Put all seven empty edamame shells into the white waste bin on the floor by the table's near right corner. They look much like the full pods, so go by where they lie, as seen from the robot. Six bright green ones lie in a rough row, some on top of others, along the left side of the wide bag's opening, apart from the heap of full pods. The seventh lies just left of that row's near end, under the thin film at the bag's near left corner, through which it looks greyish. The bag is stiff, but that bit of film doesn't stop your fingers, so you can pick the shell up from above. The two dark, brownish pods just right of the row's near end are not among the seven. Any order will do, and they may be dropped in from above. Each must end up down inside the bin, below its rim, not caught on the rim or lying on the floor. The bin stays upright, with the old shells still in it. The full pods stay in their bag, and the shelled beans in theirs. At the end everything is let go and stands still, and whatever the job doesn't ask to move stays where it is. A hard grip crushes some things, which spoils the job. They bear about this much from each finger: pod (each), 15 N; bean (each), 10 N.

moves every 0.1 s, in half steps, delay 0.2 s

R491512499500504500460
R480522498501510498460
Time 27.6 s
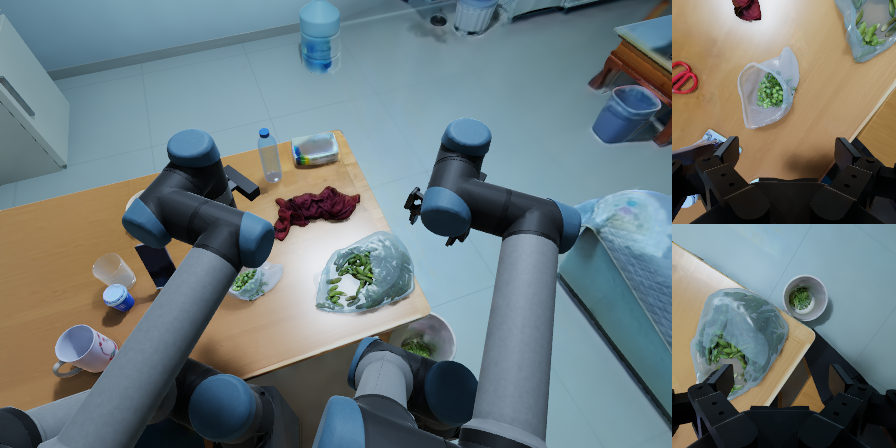C556 R553682365500600499578499437085 L440684360498600498577500436085

R453556493502524497460
R427586490503536495490
R398622484504552493460
R375648480505562491464
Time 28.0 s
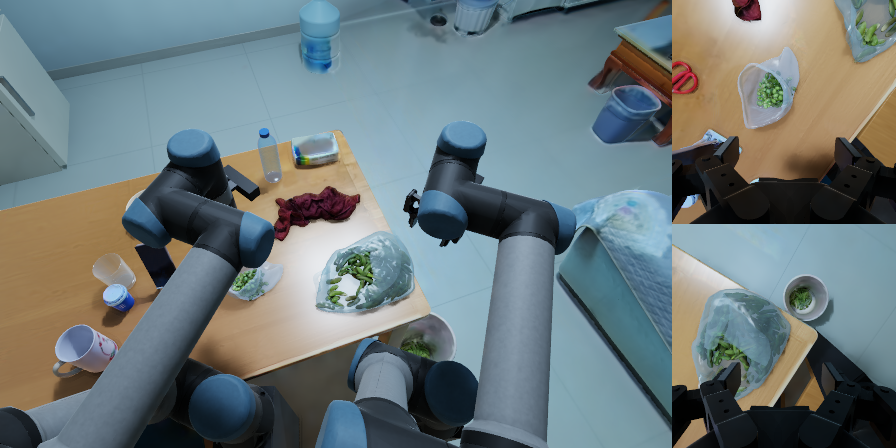C556 R551685365501600500575499434066 L440684360498600498577500436085

R360666478506570490477
R352678475506574490478
R349682473505578487488
R345686471505578487500
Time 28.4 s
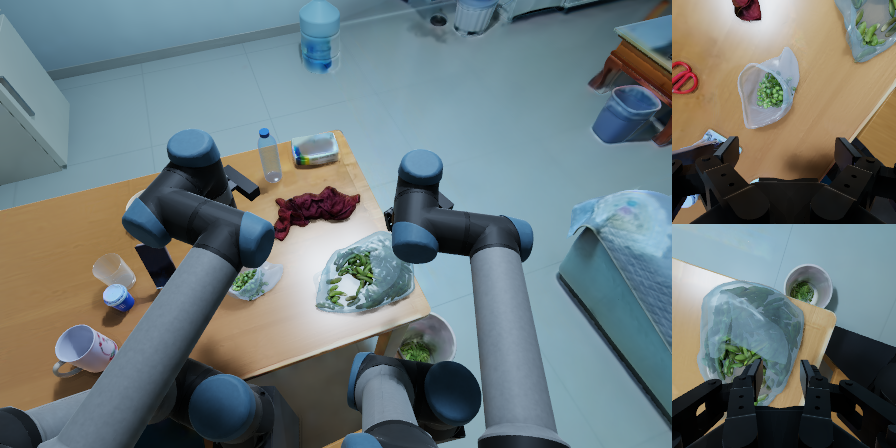C556 R537700364505600502557499418030 L440684360498600498577500436085

R354676472505574487500
R363666473506570490500
R390634474505556491500
R415606478504544493500
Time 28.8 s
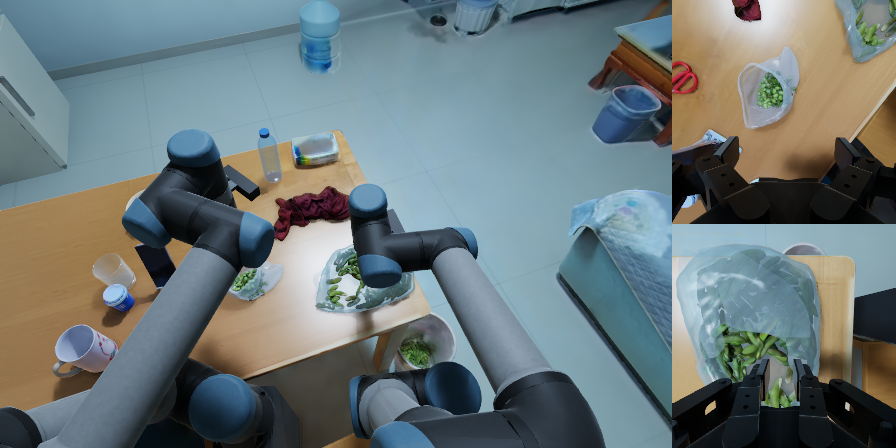C556 R519721362510599502528499404023 L440684360498600498577500436085

R446572482500528496500
R469544486499516497500
R484526491499508497500
R492514493
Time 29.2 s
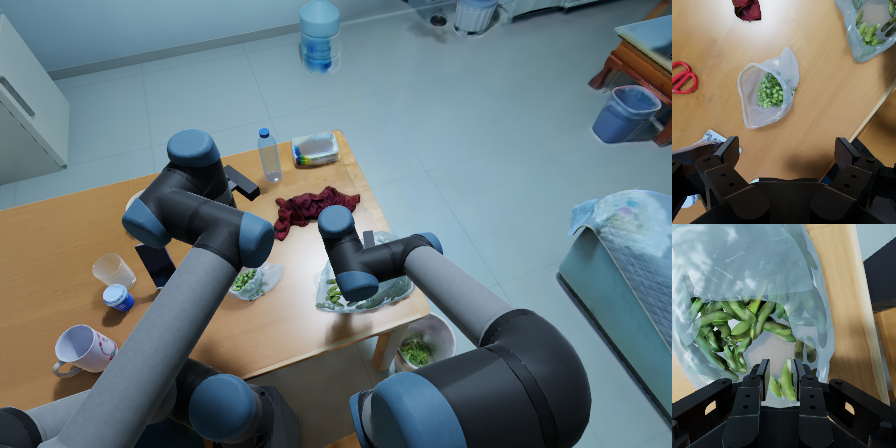C556 R508735360513599502509501400023 L440684360498600498577500436085

R497510494
R499506495
R500506496
R502504497
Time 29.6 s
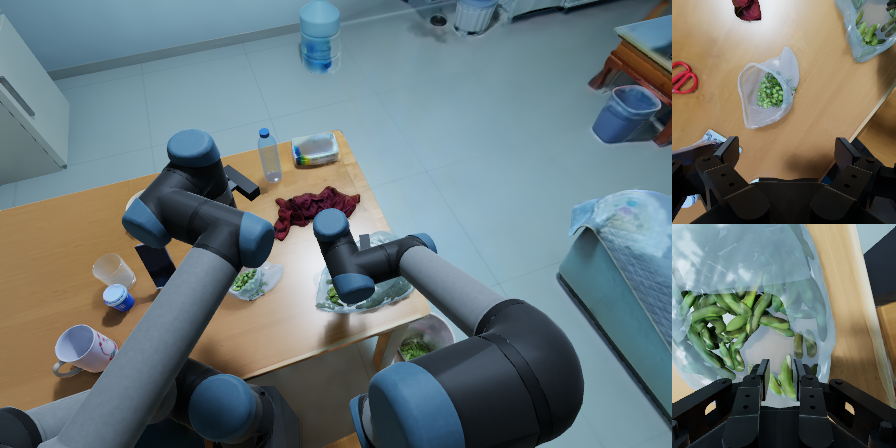C556 R506737359514599501506501400023 L440684360498600498577500436085

hold
hold
hold
hold
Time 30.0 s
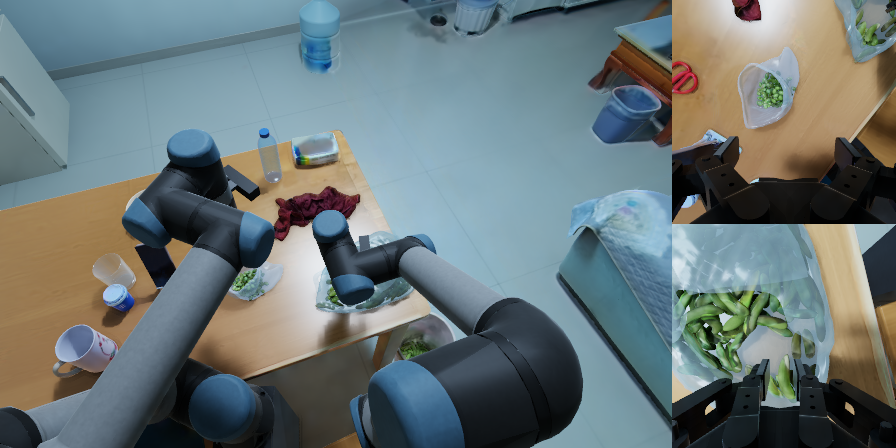C556 R506737359514599501506500400023 L440684360498600498577500436085

hold
R497502501500500496500
R495506501501502491500
R487520499501502479500
R478534498502502469500
R474546496503502455500
R472556497504502446500
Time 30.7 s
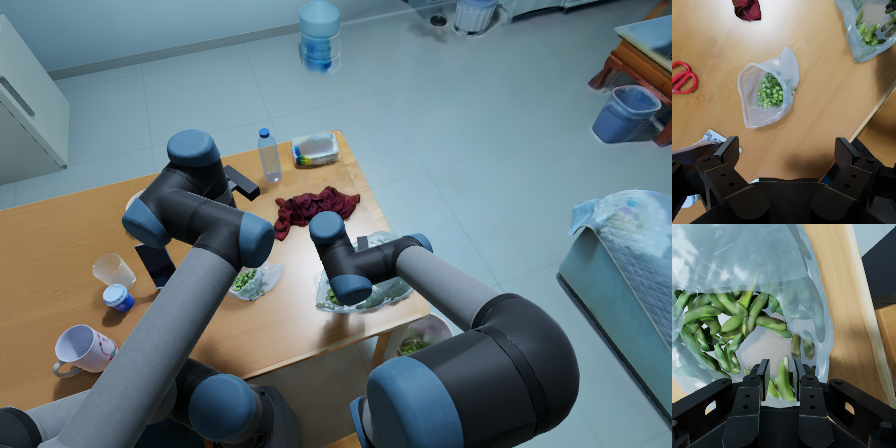C556 R506739358518598501506500400023 L440684360498600498577500436085

R483560497502502453500
R494560499503502463500
R502550501504500474500
R506540501503500483500
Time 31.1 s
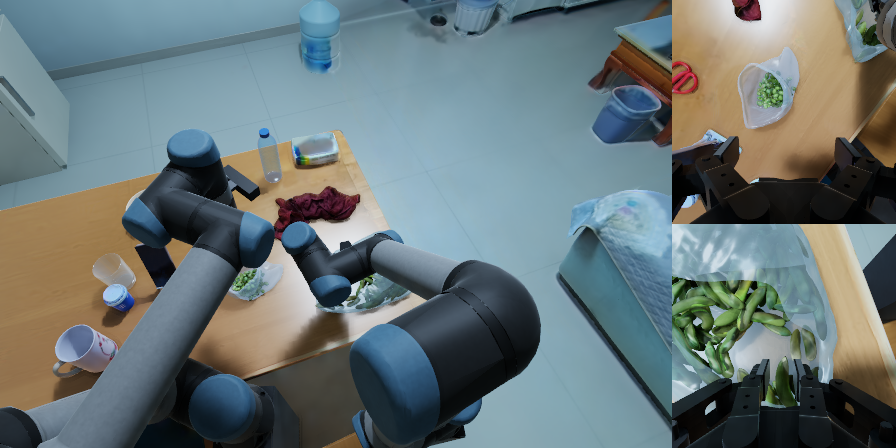C556 R504745358537593501505499400023 L440684360498600498577500436085

R506526501501500491500
R503516502
R502510501
R500506500
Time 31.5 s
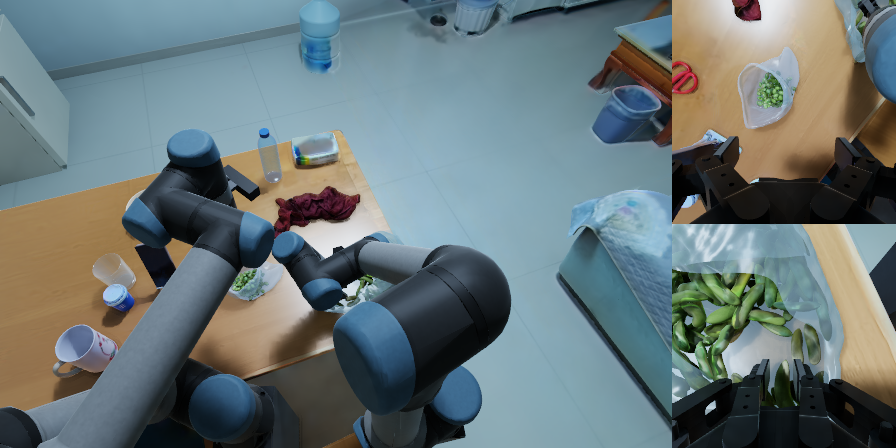C556 R504750358544590502505500400023 L440684360498600498577500436085

hold
hold
hold
hold
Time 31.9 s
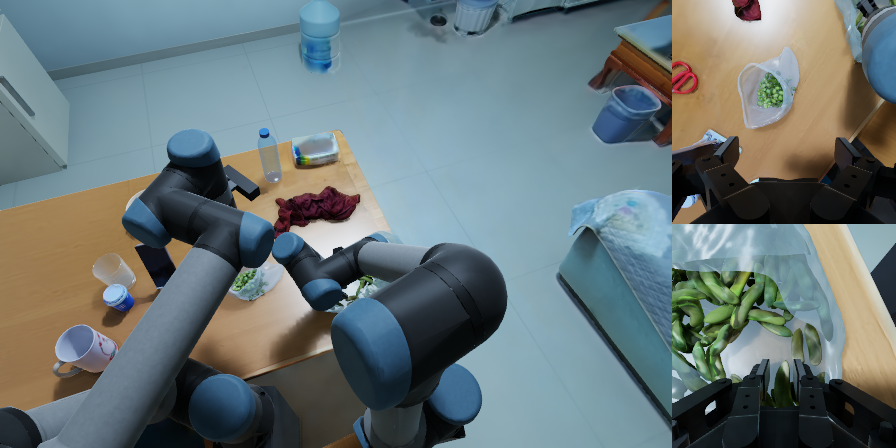C556 R504751358545589502505500400023 L440684360498600498577500436085

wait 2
R500498500501500498491
R500498500501500498491
R500498500500500500491
hold
R500488500500500504500
R499478502499500509500
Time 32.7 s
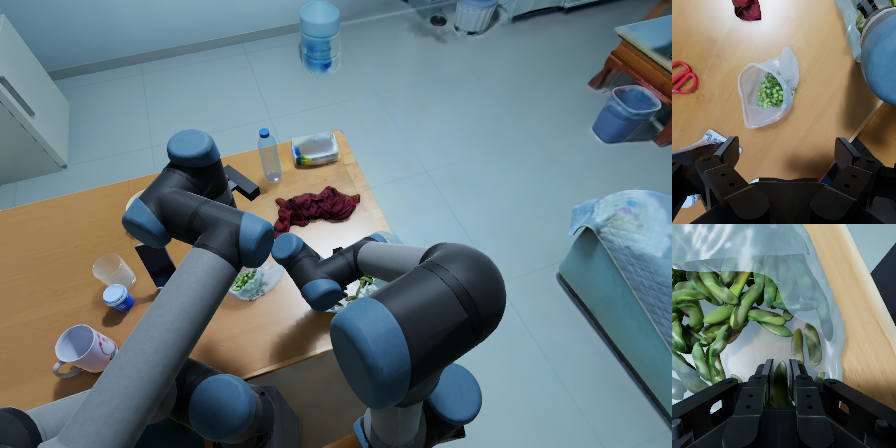C556 R504751358545589502504500400015 L440684360498600498577500436085

R506458501499500518500
R514440499498500527500
R529420498499500537500
R540404498499500546500
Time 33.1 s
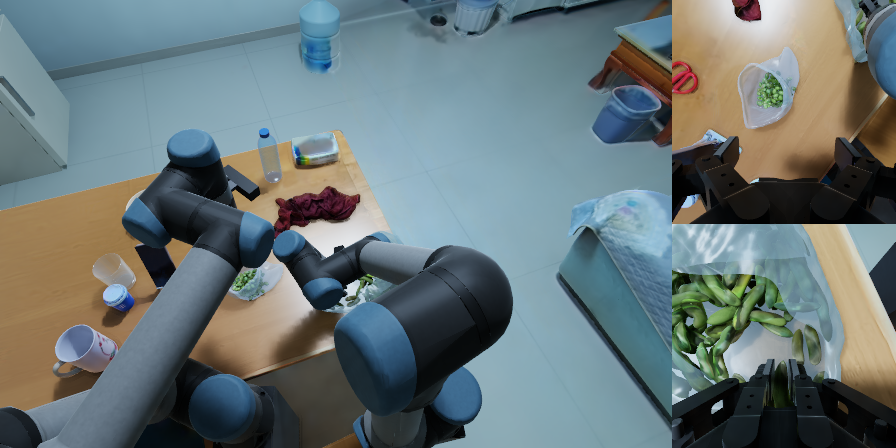C556 R504749358542591502504500400014 L440684360498600498577500436085

R539412497499500541500
R536424498499500537500
R524448498499498525500
R515470497500498516500
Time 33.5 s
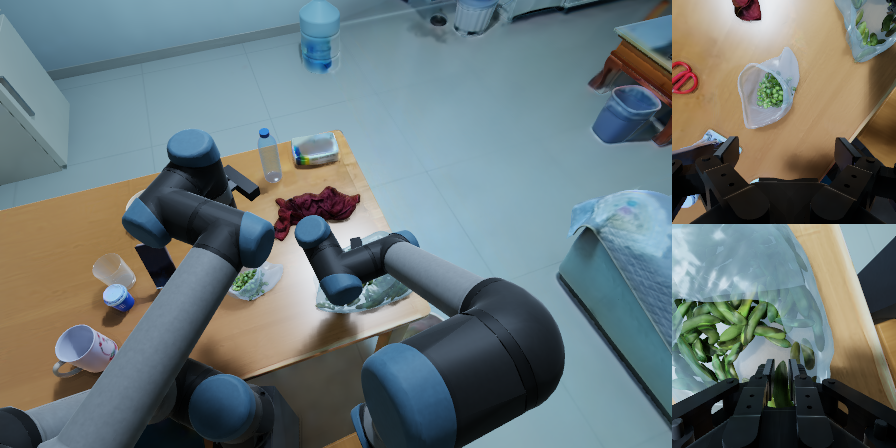C556 R508738358527596501504500400014 L440684360498600498577500436085

R509484496499498509500
R505494496
R502498497
hold
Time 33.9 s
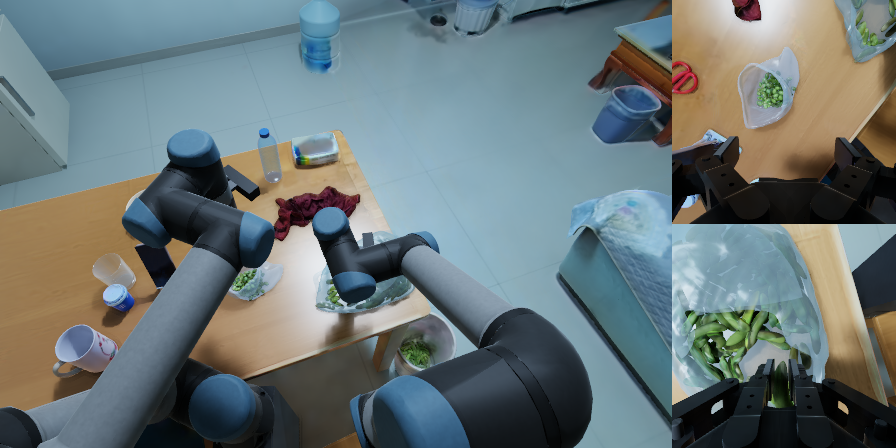C556 R510733358519598501505500400014 L440684360498600498577500436085

hold
hold
hold
hold
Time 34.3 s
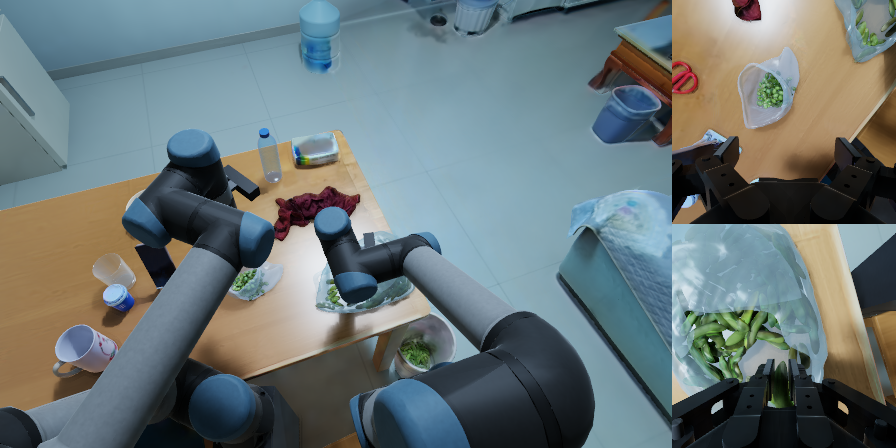C556 R511733358518598501505500400014 L440684360498600498577500436085

hold
R513500501
R527500502500498500500
R568498503500492504500
R602498504499488506500
R646498505499482509500
R678498505498478511500
R701498505497474512500
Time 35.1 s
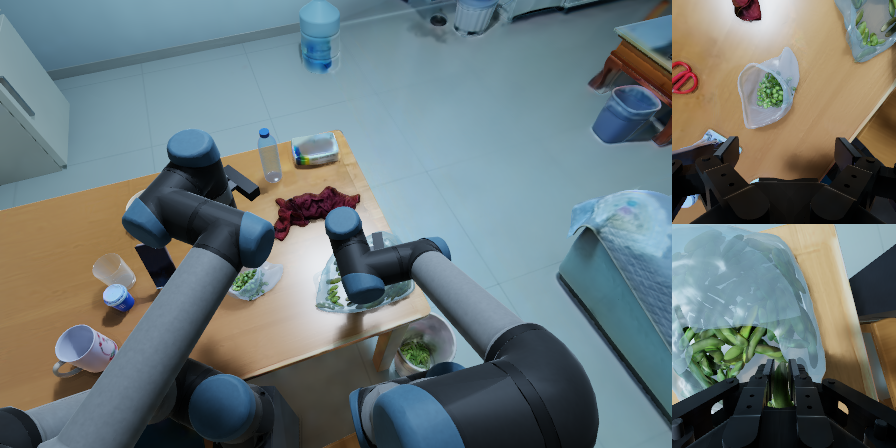C556 R517733358517599501508499400014 L440684360498600498577500436085

R713496505499472513500
R720496505498470515500
R723496504498470515500
R726498503498470515500
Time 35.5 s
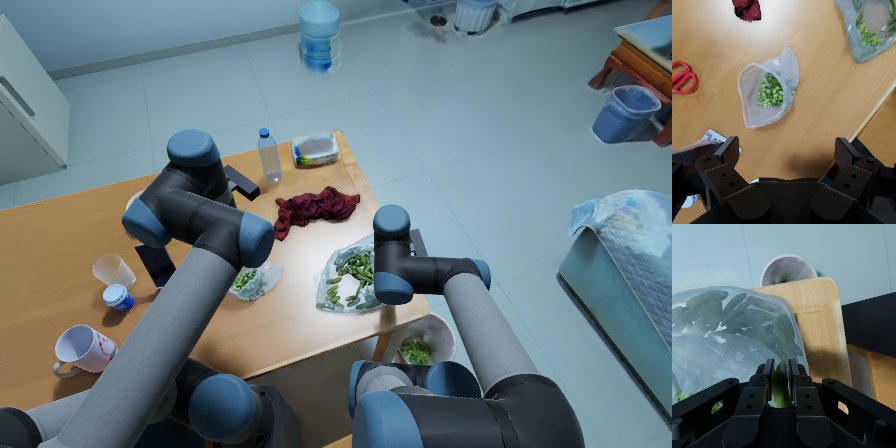C556 R540733359512599501518499402014 L440684360498600498577500436085

R726498503498470515500
R712498502497474512500
R697496500497476512500
R660496501498480511500
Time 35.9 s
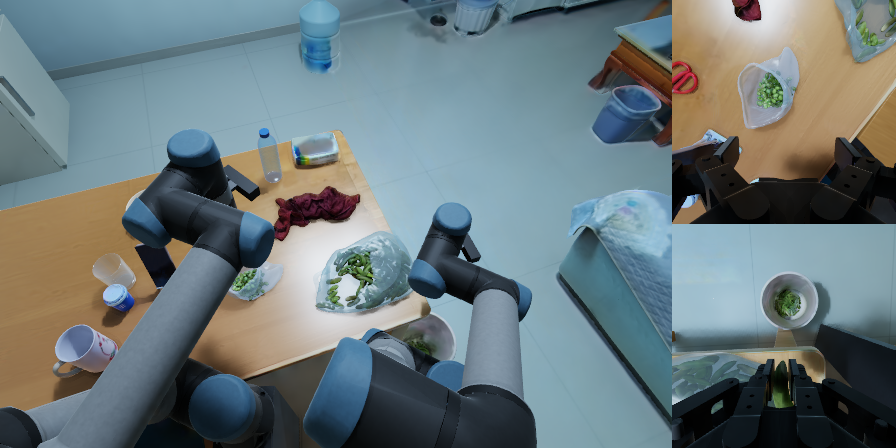C556 R567733360505600501530499405014 L440684360498600498577500436085

R625496501498484508500
R582498502500490504500
R550498502501494503500
R527498502
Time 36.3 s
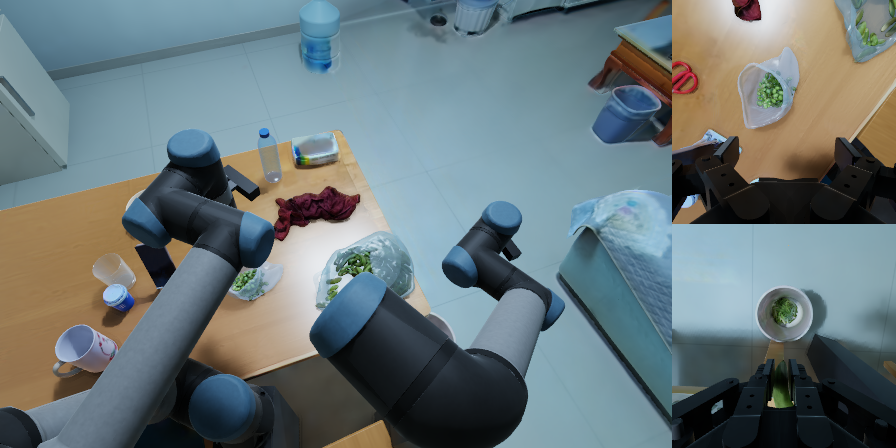C556 R587732360501600500538500408014 L440684360498600498577500436085

R515498502
R508498502
R505498503
R505498503
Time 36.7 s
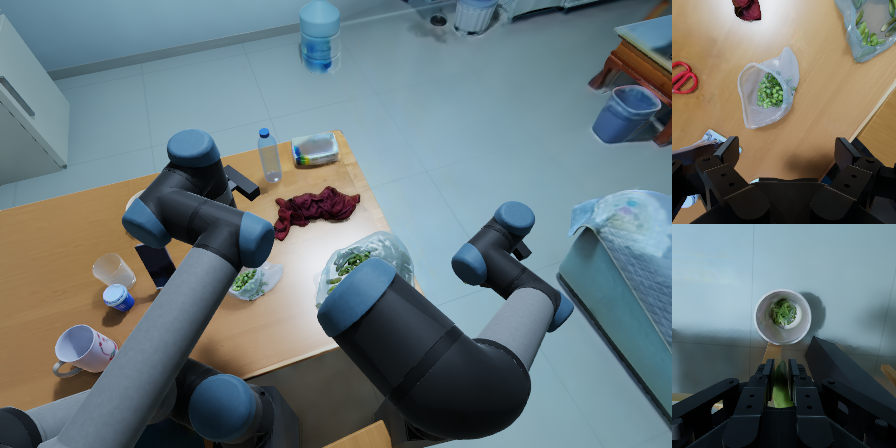C556 R591733360500600500540500408014 L440684360498600498577500436085

R503498502
hold
hold
hold
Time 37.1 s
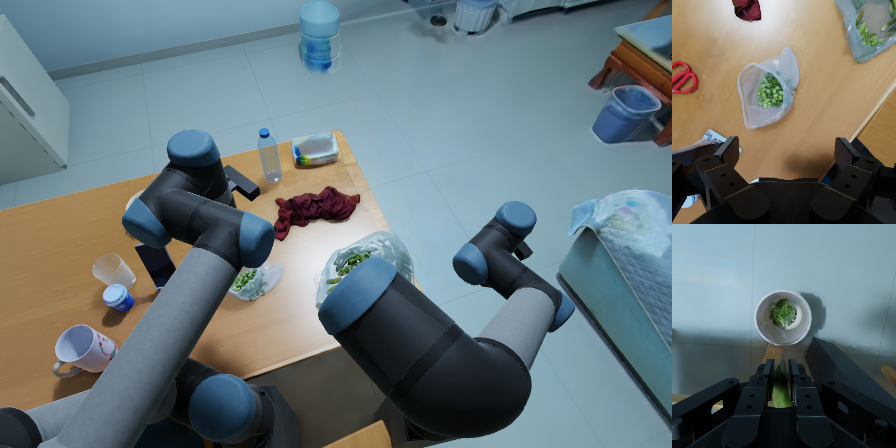C556 R592732360500600500540500408014 L440684360498600498577500436085

hold
R498498499500500500509
R498496499500500500509
R485498498500498500509
R472498497500496500509
R431500494500492500500
